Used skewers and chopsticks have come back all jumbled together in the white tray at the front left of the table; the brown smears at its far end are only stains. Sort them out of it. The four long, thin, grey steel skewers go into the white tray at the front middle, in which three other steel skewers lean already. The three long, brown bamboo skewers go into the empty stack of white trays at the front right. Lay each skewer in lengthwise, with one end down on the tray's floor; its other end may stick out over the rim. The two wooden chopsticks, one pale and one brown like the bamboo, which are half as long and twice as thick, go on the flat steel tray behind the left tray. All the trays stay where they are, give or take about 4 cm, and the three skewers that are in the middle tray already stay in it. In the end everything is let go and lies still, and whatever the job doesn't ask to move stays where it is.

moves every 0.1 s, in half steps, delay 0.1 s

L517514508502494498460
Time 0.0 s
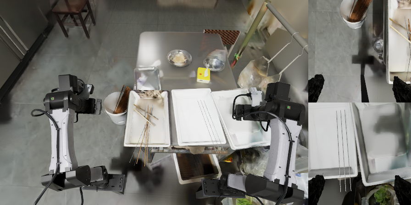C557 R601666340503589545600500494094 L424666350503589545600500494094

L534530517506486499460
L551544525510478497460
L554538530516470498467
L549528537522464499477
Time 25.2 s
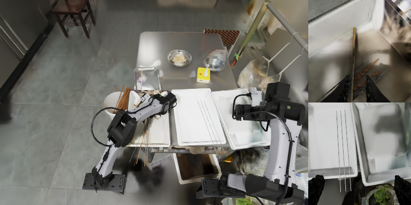C557 R601666340503589545600500494094 L486720381454574549566491575024

L495564493486500510500
L495562493487500508500
L495560493487500508500
L495564493486500510500
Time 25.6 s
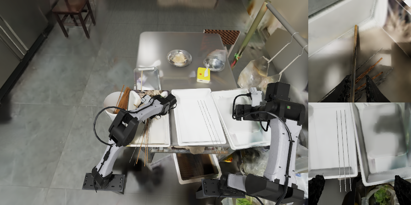C557 R601666340503589545600500494094 L486723381453574548566493575024

L493566493486500510500
L495562493486500510500
L495556493489500509500
L495550493489500507500
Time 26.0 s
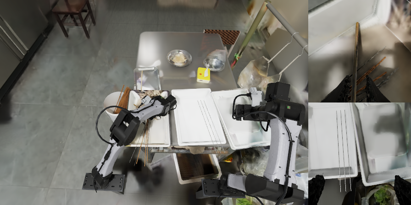C557 R601666340503589545600500494094 L486725381452574547566496575024

L495546493491500507500
L495546493491500507500
L495546493491500507500
L495542493491500507500
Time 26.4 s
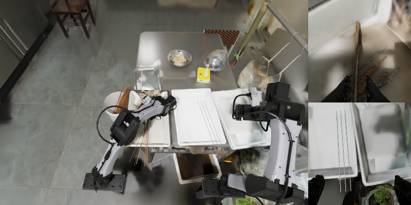C557 R601666340503589545600500494094 L486727381451574546566498575024

L497530495494500503500
L498514498
L500506498
L500506498
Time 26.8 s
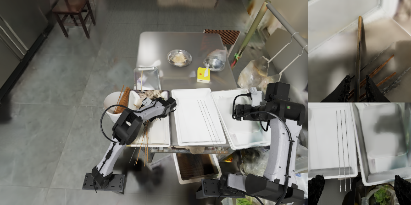C557 R601666340503589545600500494094 L485730380450574544566500575024

L500506498
L500506498
L500506498
L500506498
L500506498
L502506498
L502506498
L502506498
L502504498
L502504498
L502504498
L500504498
L500504498
L502504498
L502504498498500500477
L502504498498500500477
L498500500500500500493
hold
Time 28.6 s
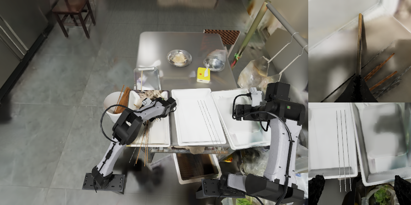C557 R601666340503589545600500494094 L486731380450575544566500575006

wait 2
L500482500502500498496
L502466502506500497496
L499436504511500506496
L495404505514500514496
L493386507518500519496
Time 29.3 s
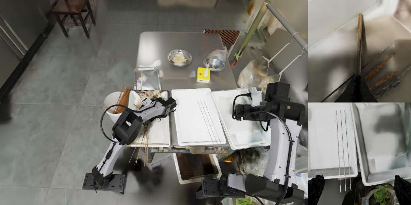C557 R601666340503589545600500494094 L485730380450575543566501575006

L493376509521502523496
L485402504519500523496
L484424502516500518496
L483440504514500514496
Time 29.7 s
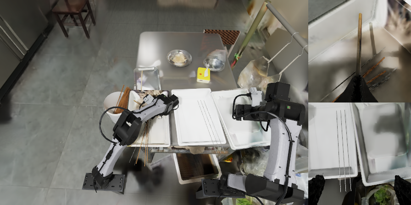C557 R601666340503589545600500494094 L486721380447571546567502574006

L487444506514500512496
L489446507515500510496
L491446507515500510496
L495450507515500508496
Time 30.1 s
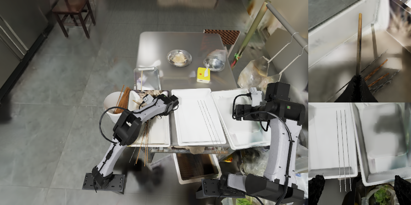C557 R601666340503589545600500494094 L485720380444569546567504574006

L497456508514500504496
L497468506510500501496
L497478504
L500482502
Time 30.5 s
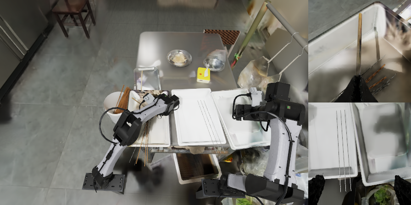C557 R601666340503589545600500494094 L485717381442565549567503574006

L500486502
L500492500
hold
L500506500
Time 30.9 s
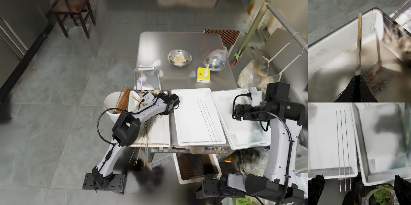C557 R601666340503589545600500494094 L485714381443565551567500574006

L500508500
L500508500
L500508500
L500508500
L500508500
L500508500
L500508500
L500508500
L500508500
L500506500
L500506500
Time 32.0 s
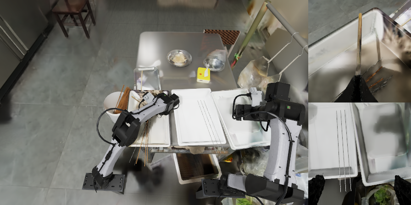C557 R601666340503589545600500494094 L485714381443565551567500574006

L500504500
hold
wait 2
L499502524498508500496
L495502550500518500496
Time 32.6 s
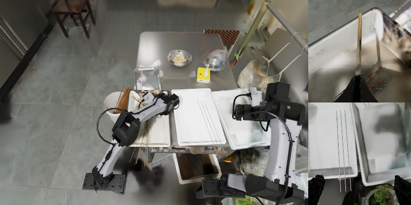C557 R601666340503589545600500494094 L485714381444565551567500574006

L496502574500528502496
L491494594502534500496
L499478595505534497496
L507470598507538495496
